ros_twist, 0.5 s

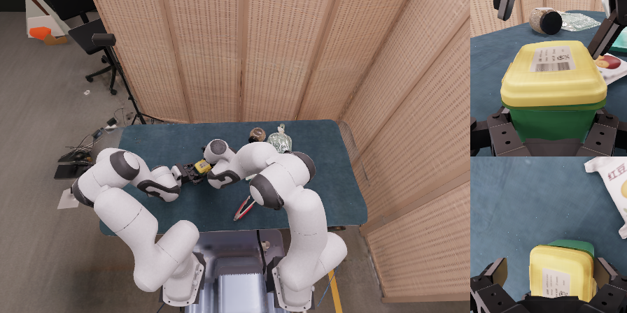R 533 180 87, 33 22 -92, -75 -52 -40, 85. L 508 215 24, 56 -78 -30, -81 -59 0, 62. Camera -147 33 1242, 53 0 -85, 4 -100 2

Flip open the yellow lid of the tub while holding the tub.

right_twist: {linear: {x: -0.007, y: 0.001, z: 0.038}, angular: {x: 0.00, y: 0.00, z: 0.00}}
right_gripper: {position: 0.085}
left_twist: {linear: {x: -0.001, y: 0.000, z: -0.001}, angular: {x: -0.01, y: 0.00, z: 0.01}}
left_gripper: {position: 0.022}
